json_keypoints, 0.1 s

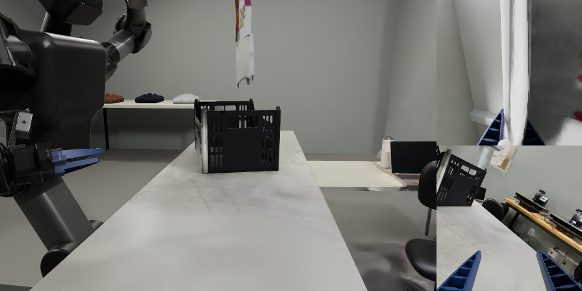R 242 -254 173, 76 65 5, 55 -68 49, 59. L 405 275 739, 94 6 33, 33 1 -94, 11. Camera 590 -854 337, -14 97 -21, 99 15 0
{"right": {"points": [150.5, -332.1, 167.1, 220.0, -227.4, 153.3, 263.4, -281.2, 192.3]}, "left": {"points": [292.3, 267.8, 699.6, 410.5, 275.3, 724.4, 400.2, 274.9, 753.9]}}

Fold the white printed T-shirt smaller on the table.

{"right": {"points": [158.0, -330.4, 172.0, 226.1, -224.8, 158.4, 271.2, -279.1, 195.2]}, "left": {"points": [297.5, 240.0, 699.0, 413.9, 238.1, 729.7, 407.2, 238.3, 748.5]}}
